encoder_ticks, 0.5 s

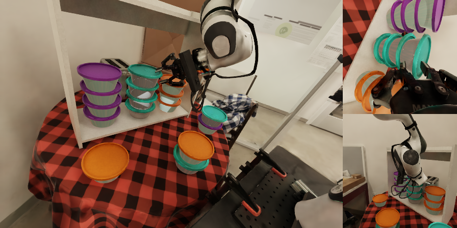R joints 11 24 -12 -125 123 147 -55, 647 48 268, 68 43 -59, 49 33 81, 43. Camera 178 415 494, 57 -61 -56, -59 -77 24
2174,2320,1917,627,3444,3719,1427,43

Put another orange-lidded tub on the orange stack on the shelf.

2175,2315,1918,621,3443,3720,1428,44
